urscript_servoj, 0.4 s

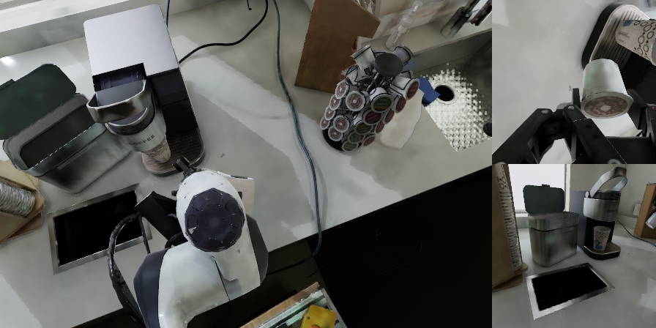R joints -2 -36 -5 -158 1 152 67, 460 -43 242, 49 0 -87, 84 25 47, 49. Camera 226 -51 860, 32 -17 -93, -47 -88 0
servoj([-0.0341, -0.6242, -0.0801, -2.7492, 0.0133, 2.6501, 1.1773])
rq_move(112)

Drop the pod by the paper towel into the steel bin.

servoj([0.0535, -0.4854, -0.0268, -2.5925, 0.1256, 2.6136, 1.3042])
rq_move(227)
